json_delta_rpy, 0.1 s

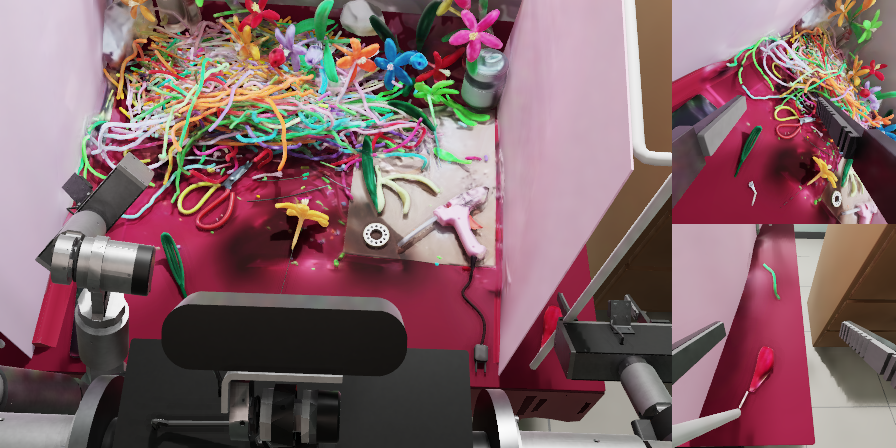R 315 -408 133, 78 -1 -62, 0 -100 2, 92. L 415 295 244, 69 14 -71, 60 -66 46, 59. Camera -122 -40 1166, 47 2 -88, 4 -100 0

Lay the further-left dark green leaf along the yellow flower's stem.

{"left": {"position": {"x": -5.7, "y": -8.8, "z": -21.7}, "rotation": {"roll": 4.6, "pitch": 1.3, "yaw": -3.2}, "grip": 0.50}}
